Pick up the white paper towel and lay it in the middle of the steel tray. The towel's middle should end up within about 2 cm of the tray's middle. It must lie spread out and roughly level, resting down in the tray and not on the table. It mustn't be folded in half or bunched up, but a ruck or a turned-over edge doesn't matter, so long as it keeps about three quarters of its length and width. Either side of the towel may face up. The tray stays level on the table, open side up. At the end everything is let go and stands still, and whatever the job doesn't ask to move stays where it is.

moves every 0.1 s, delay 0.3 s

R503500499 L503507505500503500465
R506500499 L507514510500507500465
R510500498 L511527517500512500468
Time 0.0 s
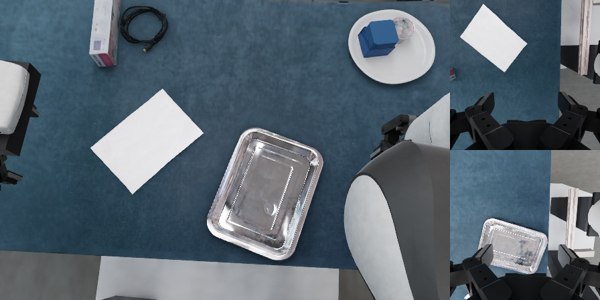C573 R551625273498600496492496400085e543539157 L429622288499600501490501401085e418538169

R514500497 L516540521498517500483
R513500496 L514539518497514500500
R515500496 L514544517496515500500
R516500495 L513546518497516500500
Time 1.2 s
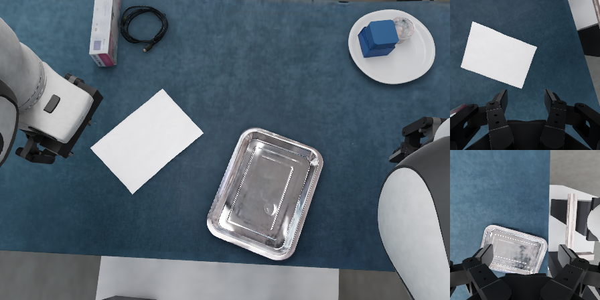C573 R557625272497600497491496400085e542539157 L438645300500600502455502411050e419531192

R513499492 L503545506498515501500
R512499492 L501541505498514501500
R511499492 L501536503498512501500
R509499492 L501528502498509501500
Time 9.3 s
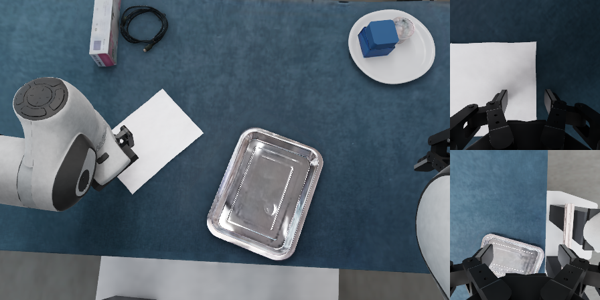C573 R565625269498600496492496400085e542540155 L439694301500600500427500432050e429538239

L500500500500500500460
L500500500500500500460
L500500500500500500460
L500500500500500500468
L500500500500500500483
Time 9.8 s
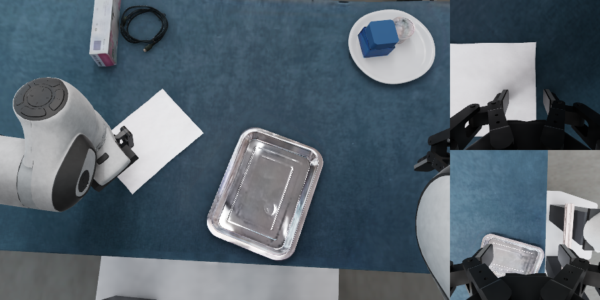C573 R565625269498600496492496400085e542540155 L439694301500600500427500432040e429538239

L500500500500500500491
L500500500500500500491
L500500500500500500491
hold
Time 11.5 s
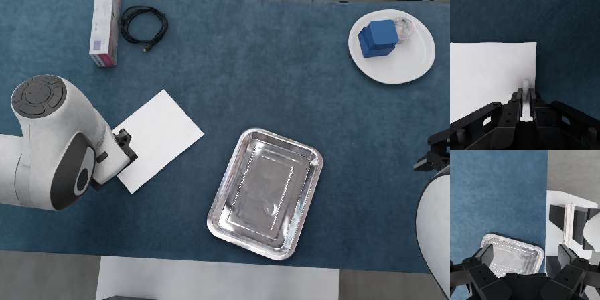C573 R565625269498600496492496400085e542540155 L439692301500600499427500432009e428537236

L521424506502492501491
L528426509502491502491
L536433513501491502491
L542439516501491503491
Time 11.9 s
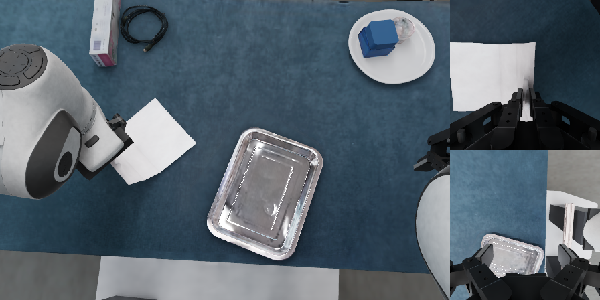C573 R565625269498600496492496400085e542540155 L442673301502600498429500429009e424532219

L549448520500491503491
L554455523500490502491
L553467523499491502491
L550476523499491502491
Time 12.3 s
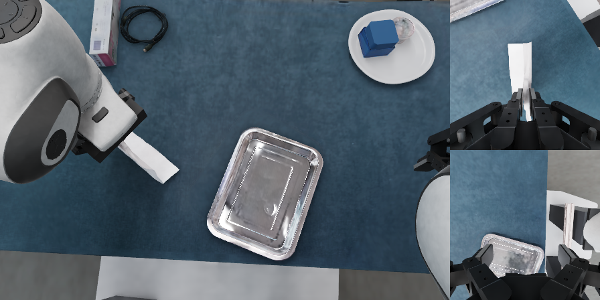C573 R565625269498600496492496400085e542540155 L452652303502600500434501425009e421530204

L548484523498492501491
L535496521498493501491
L537500523497493501491
L540502524497493501491
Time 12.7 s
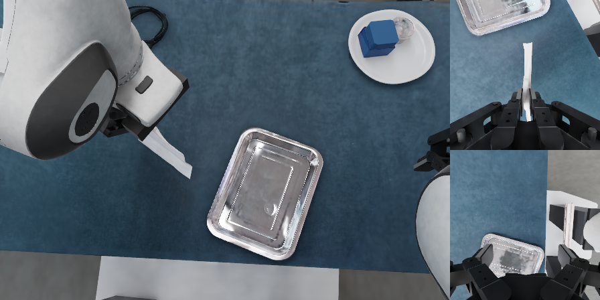C573 R565625269498600496492496400085e542540155 L467639306501600502439502420009e423530203

L547500525497492501491
L539502523498493501491
L542503523498493501491
L543504524498493501491
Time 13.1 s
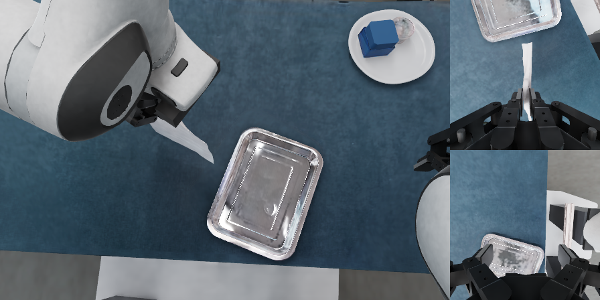C573 R565625269498600496492496400085e542540155 L477635308501600502443502418009e425531207

L548504526498493501491
L538505523498494502491
L540507525498494502491
L542508526498493502491
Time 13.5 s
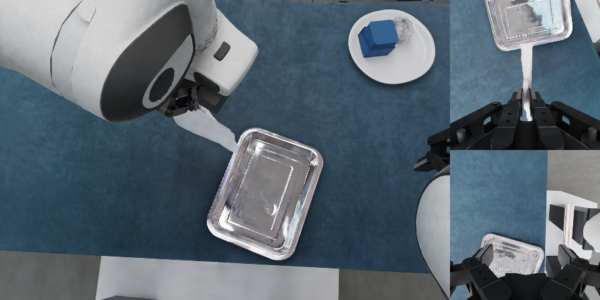C573 R565625269498600496492496400085e542540155 L488633311501600501447502415009e428531213

L547508528499492502491
L537509525499494503491
L539511526499494503491
L541512527499493503491
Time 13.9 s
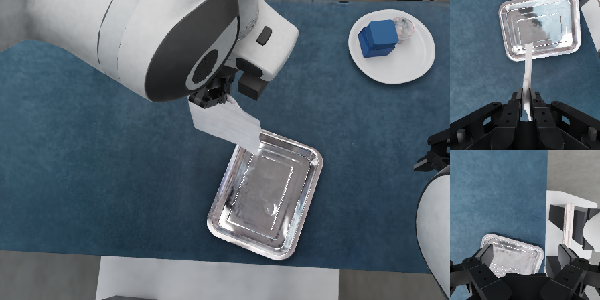C573 R565625269498600496492496400085e542540155 L499631313503600500450502413009e432533219

L547512529500492503491
L538512527500494504491
L539514527500494504491
L537515526500494503491
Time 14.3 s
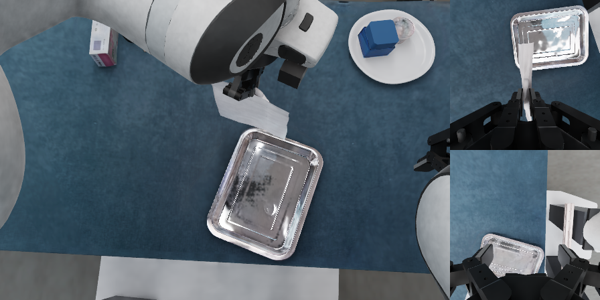C573 R565625269498600496492496400085e542540155 L510631316503600500454501411009e436535226

L536514526500494503491
L528514523500495503491
L525514523500495503491
L522514522501495503491
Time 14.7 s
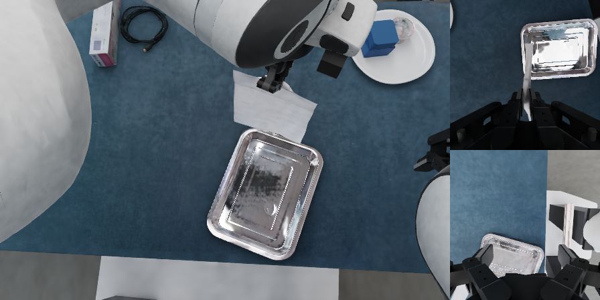C573 R565625269498600496492496400085e542540155 L520631319503600499457500410009e441538232

L520513521501495503491
L519513520501496503491
L517513518501496503491
L516514518501496503491
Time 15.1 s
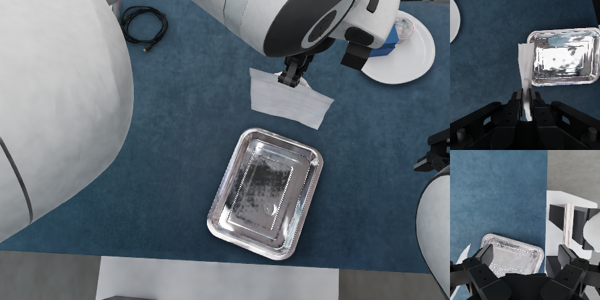C573 R565625269498600496492496400085e542540155 L527632321503600499459500409009e445541237

L515514518501496503491
L515514518501497503491
L514514518501497503491
L511514517501497503491
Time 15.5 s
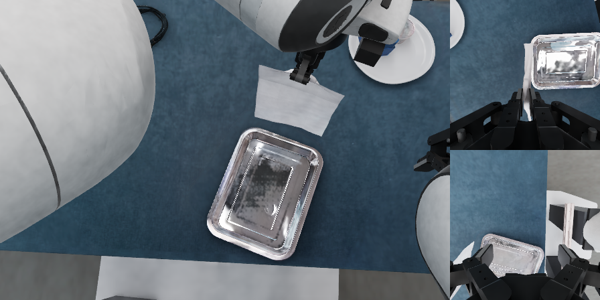C573 R565625269498600496492496400085e542540155 L530632322503600499460500408009e447542239

L509514516501497503491
L507514515501497504491
L505513514501497504491
L505513514501497503491
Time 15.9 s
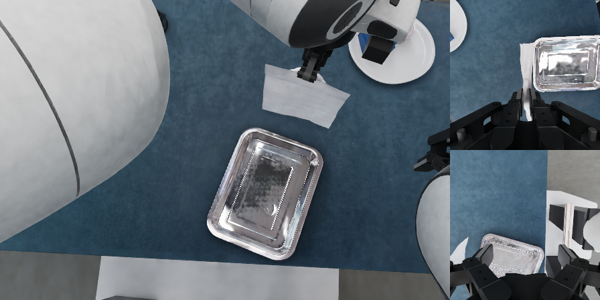C573 R565625269498600496492496400085e542540155 L533632323503600499460500408009e448544240

L505513514501497503491
L505512513501497502491
L505510509
L504507506
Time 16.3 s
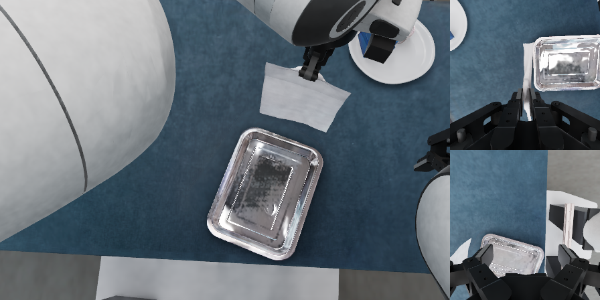C573 R565625269498600496492496400085e542540155 L533633324501600499460500408009e449545241

L502502502
hold
L498496499
L497496498
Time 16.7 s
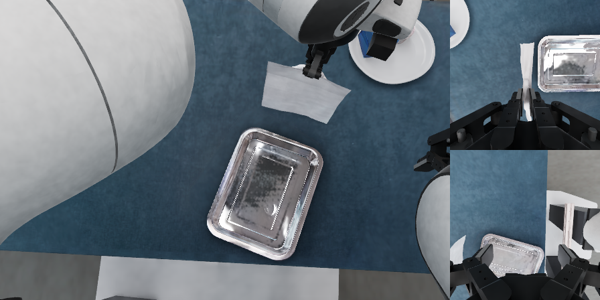C573 R565625269498600496492496400085e542540155 L535636327500600499462499407009e451547244

L497497498
L496498497
L496498497
L496498497
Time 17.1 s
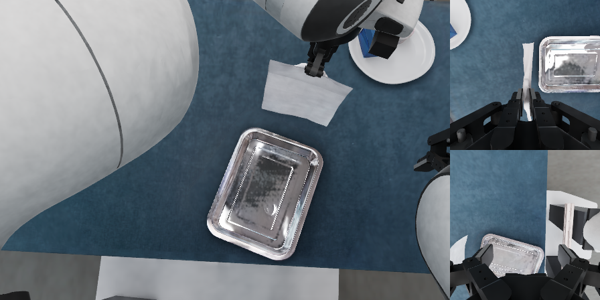C573 R565625269498600496492496400085e542540155 L535636327500600499463500407009e451548245

L496498498
L497499498
L497500498
L497501498
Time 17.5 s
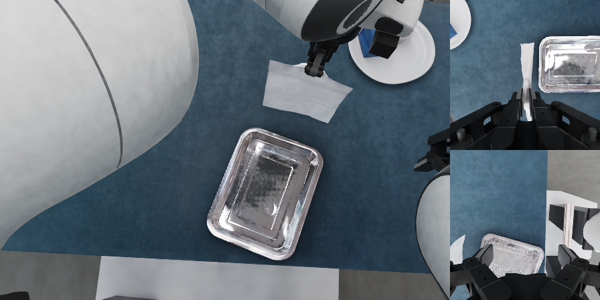C573 R565625269498600496492496400085e542540155 L535636327500600500463500407009e451548245

L497501498
L498501499
hold
hold
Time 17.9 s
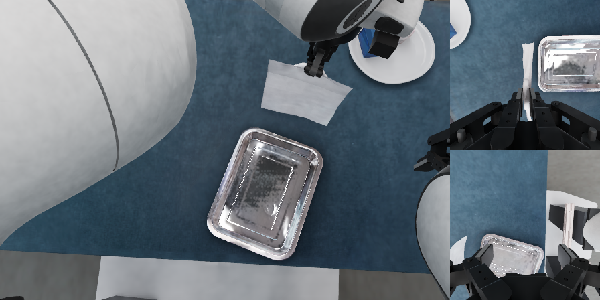C573 R565625269498600496492496400085e542540155 L535635327500600500463500407009e451547244

hold
L502501501
L502501501
L502501501
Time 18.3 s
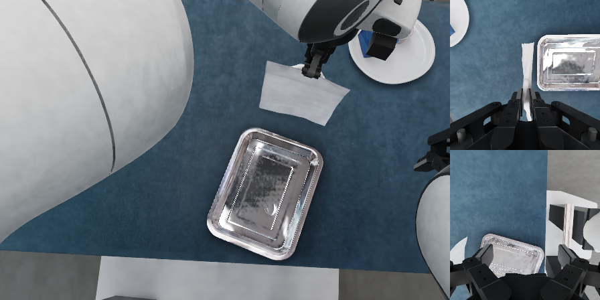C573 R565625269498600496492496400085e542540155 L534635326499600499463499407009e451547244

L502501501
L502501501
hold
hold
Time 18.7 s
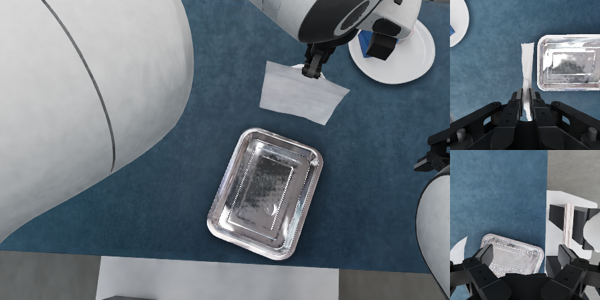C573 R565625269498600496492496400085e542540155 L534635326499600499463499407009e451547244

hold
hold
L499504496
L498508491
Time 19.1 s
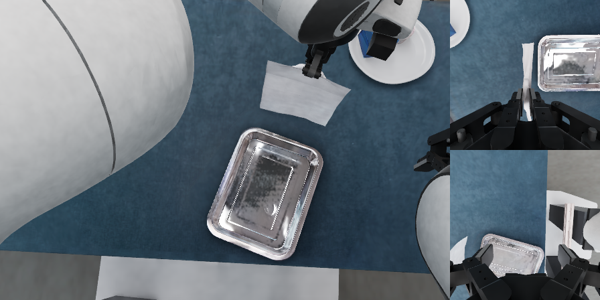C573 R565625269498600496492496400085e542540155 L534636327500600500463500407009e451547244

L496516482
L495521475
L492525466
L490527461
L491521464
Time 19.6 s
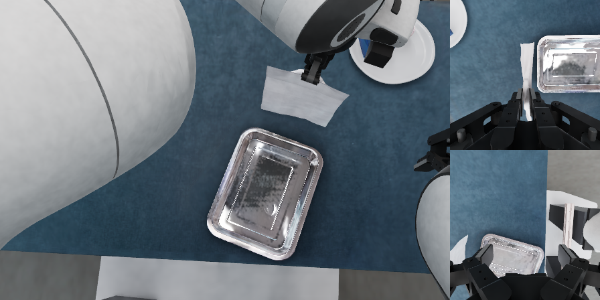C573 R565625269498600496492496400085e542540155 L534639325500600500462500408009e450546243

L489520463
L487520461500497500491
L486521459499497499491
L489515467499497499491
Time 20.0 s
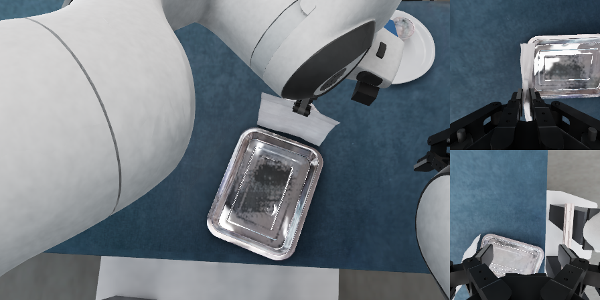C573 R565625269498600496492496400085e542540155 L532648316499600500461500408009e449544240

L489515466499497499491
L490516465499497499491
L489520460499497499491
L492514468499498499491
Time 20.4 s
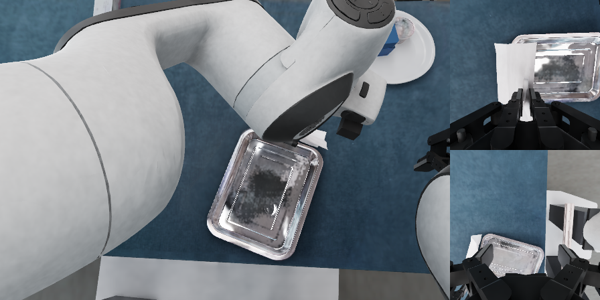C573 R565625269498600496492496400085e542540155 L528655307499600500461500408009e447541235

L492516466
L491517466499498498491
L490521462499497498491
L493515469499497498491
